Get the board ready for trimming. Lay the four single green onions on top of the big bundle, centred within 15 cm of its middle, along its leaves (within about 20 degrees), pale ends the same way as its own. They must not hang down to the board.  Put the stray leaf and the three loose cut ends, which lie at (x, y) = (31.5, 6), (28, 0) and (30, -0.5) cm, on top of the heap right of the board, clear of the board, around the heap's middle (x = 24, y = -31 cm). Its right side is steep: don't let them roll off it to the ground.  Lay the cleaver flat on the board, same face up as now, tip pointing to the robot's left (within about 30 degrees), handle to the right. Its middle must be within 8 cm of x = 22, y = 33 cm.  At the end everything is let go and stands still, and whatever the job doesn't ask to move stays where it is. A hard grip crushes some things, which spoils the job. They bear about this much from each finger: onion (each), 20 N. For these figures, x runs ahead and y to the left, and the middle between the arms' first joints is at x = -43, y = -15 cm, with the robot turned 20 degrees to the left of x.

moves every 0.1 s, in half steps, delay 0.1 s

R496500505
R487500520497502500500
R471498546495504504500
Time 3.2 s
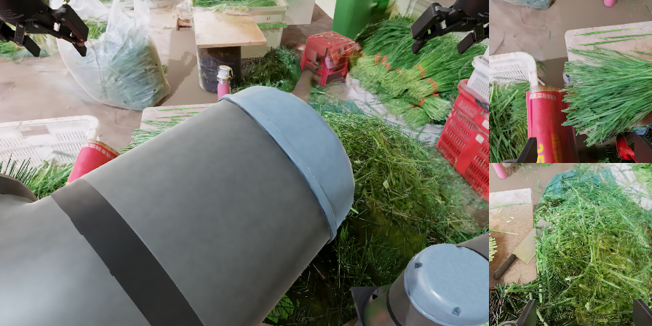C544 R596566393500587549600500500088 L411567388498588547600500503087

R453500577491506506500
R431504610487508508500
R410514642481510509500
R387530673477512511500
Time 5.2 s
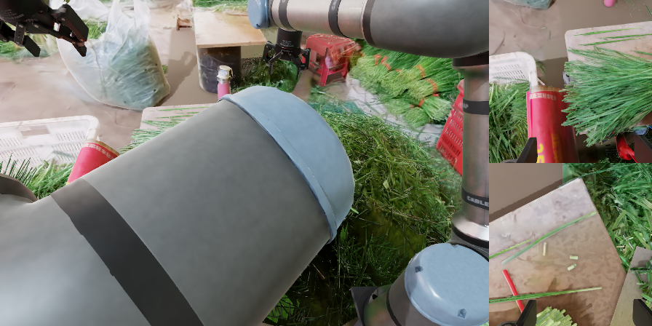C544 R531625474499599511595504470088 L411567388498588547600500503087

R412688555484514498500
R418688547484514498500
R428672536487512498500
R447634525488510499500
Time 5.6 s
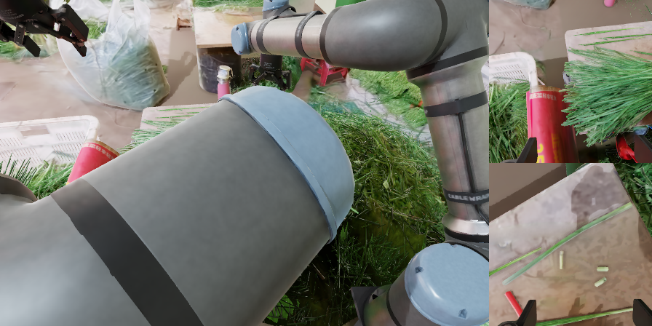C544 R521647481500600504593502464088 L411567388498588547600500503087

R464590515493506500500
R478554509
R488528506
R493514502
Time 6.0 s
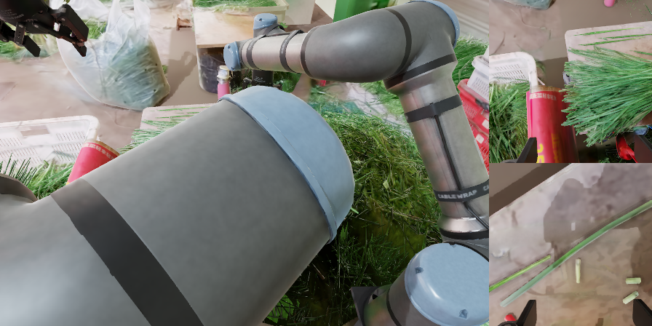C544 R516660483500600500592500461088 L411567388498588547600500503087

R496506502
hold
hold
hold
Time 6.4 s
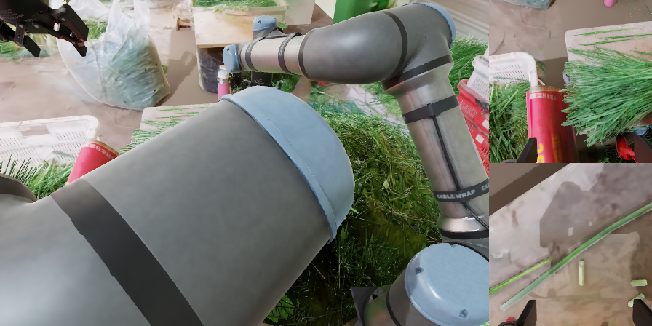C544 R515662484500600500592500461088 L411567388498588547600500503087

hold
hold
R504500505500500500460
R506500509500500500460
R506500512500502500460
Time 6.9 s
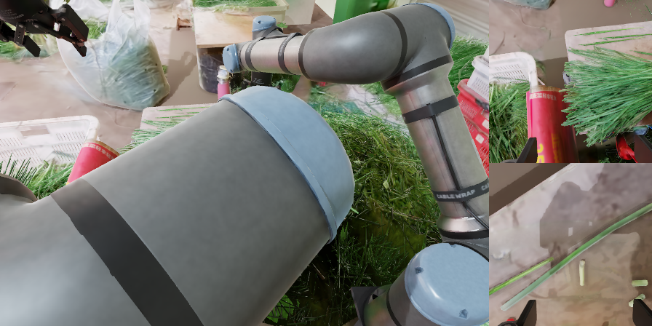C544 R515662484500600500592500461088 L411567388498588547600500503087

R509502514
R510504513500502500460
R510504513500502500461
R510504513500502500475
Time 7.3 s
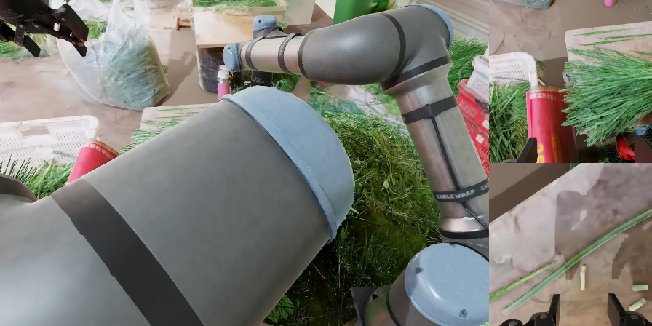C544 R516662485500600500592500460048 L411567388498588547600500503087

R509504512500502500475
R509504512500502500482
R507502510500500500495
R508502509
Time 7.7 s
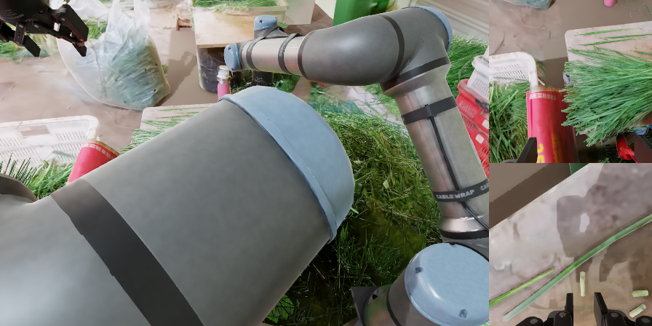C544 R516662487500600500592500460023 L411567388498588547600500503087

R507502508
R506502505
R506504505
R505506504
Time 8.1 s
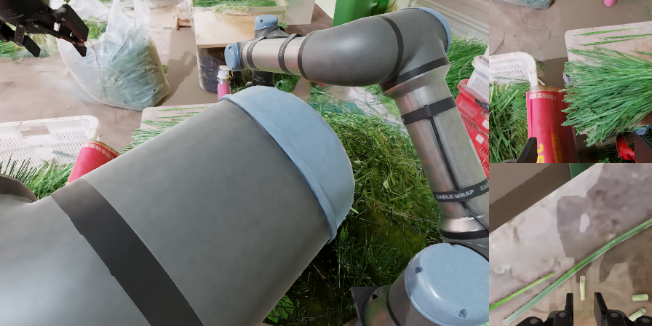C544 R517662488500600500592500460023 L411567388498588547600500503087

R503508502
R504510501
R504510501
R504510501
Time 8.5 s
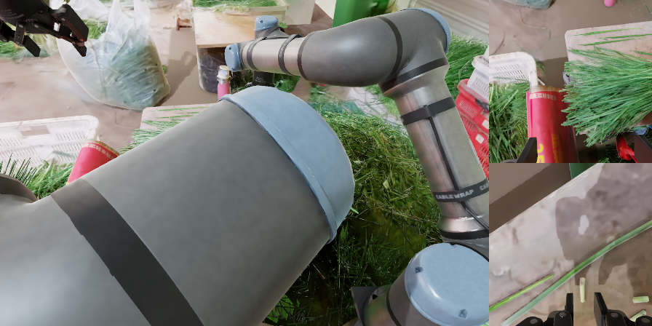C544 R517663488500600500592500460023 L411567388498588547600500503087

R503510500
R503510500
R503508500
R503506500
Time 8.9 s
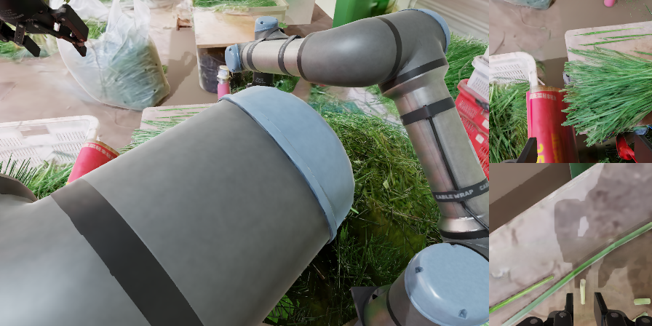C544 R517663488500600500592500460023 L411567388498588547600500503087

R503504500
R503504500
R503502500
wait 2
R503502500498502499493
R501504498500502500493
R500506500500502500493
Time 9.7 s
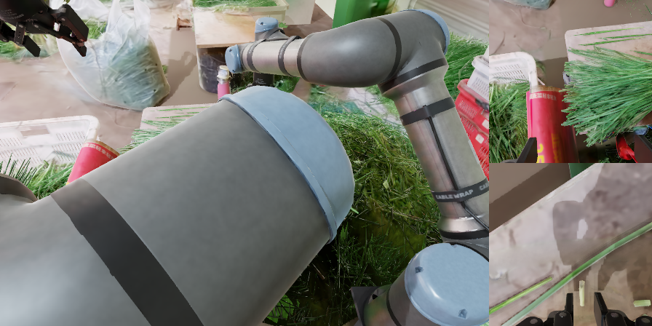C544 R517664488500600500592500460023 L411567388498588547600500503087

R499504502
R499506502
R500508500
R500508500
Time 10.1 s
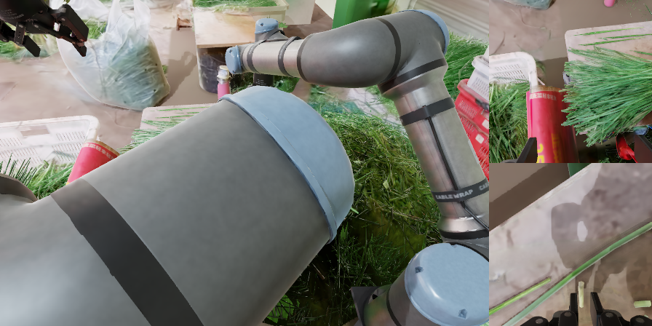C544 R518665488500600500591500459016 L411567388498588547600500503087

R500508500
R499508502
R499508502
R497508500
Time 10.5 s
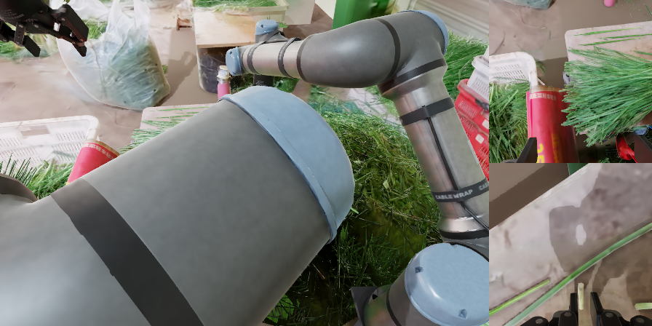C544 R518666488500600500591500459016 L411567388498588547600500503087

R497508500
R498508499
R498506499
R497506500
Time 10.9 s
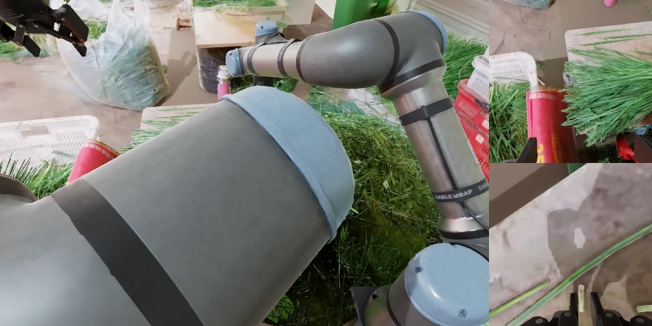C544 R518667488500600500591500459016 L411567388498588547600500503087

R497506500
R497508500
R497508500
R497508500
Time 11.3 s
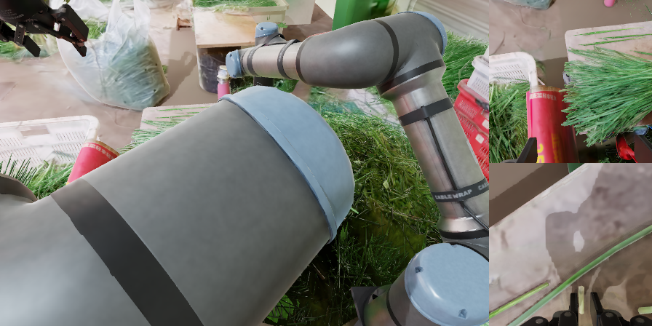C544 R518668488500600500591500459016 L411567388498588547600500503087

R497508500
R497508500
R500500500
hold
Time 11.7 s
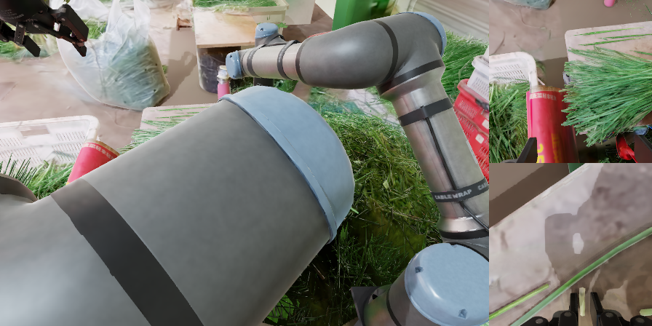C544 R518668488500600500591500459016 L411567388498588547600500503087

R501498498
R501496498
R501494498
R501492498
R500490500
R499488502
R499490502
